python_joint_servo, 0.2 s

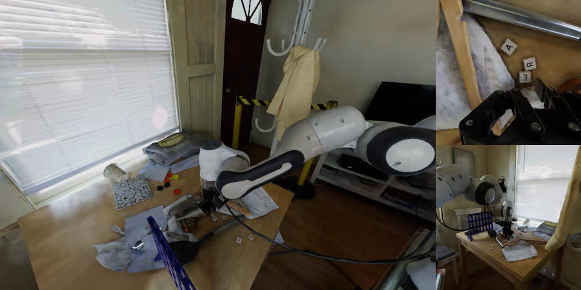R joints 28 60 17 -68 -19 126 32, 582 483 30, 0 0 -100, -30 95 0, 30. Camera 171 703 659, 73 -44 -52, -50 -87 3
arm.servo_j([0.494, 1.054, 0.293, -1.182, -0.333, 2.191, 0.550])
arm.gripper.move(0.030)

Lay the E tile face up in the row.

arm.servo_j([0.495, 1.063, 0.293, -1.178, -0.336, 2.197, 0.542])
arm.gripper.move(0.029)
